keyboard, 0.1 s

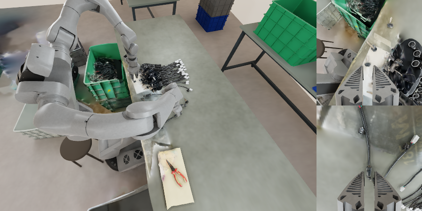R 141 898 466, 22 97 14, -52 0 85, 37. L -201 898 810, -7 99 8, 69 -1 73, 36. Camera 949, 1 86 51, 100 -1 0

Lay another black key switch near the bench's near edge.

R> d1 f5 L> f5 w1 z2
